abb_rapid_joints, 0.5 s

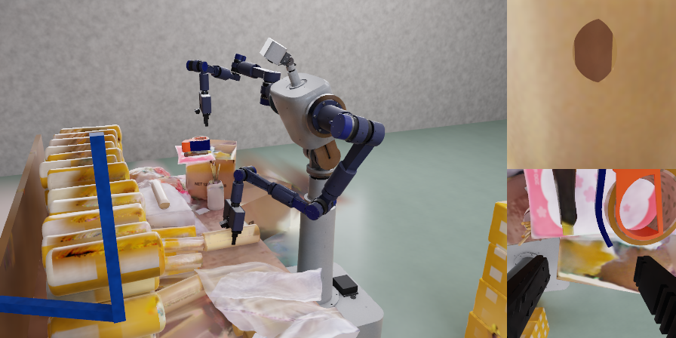R joints 31 10 11 -119 101 106 48, 359 -524 414, -1 0 -100, -13 -99 0, 50. L joints 51 115 -38 -74 10 98 -55, 396 22 39, 16 1 -99, 2 -100 -1, 82. Base. Head -11 60. Camera 864 1666 975, -31 -89 -34, -94 33 0
T_ROB_R: MoveAbsJ [30.7,9.6,11.4,-118.9,100.8,106.3,47.6], vmax, fine, tool0;
T_ROB_R: g_MoveTo 49.5;
T_ROB_L: MoveAbsJ [51.3,114.8,-37.8,-73.9,9.9,98.0,-55.2], vmax, fine, tool0;
T_ROB_L: g_MoveTo 82.0;
Set_base [0.0,0.0,0.0];
Set_head [-10.9,59.9];

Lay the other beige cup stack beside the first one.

T_ROB_R: g_MoveTo 49.9;
T_ROB_L: MoveAbsJ [51.2,115.3,-37.7,-77.4,10.3,102.0,-55.0], vmax, fine, tool0;
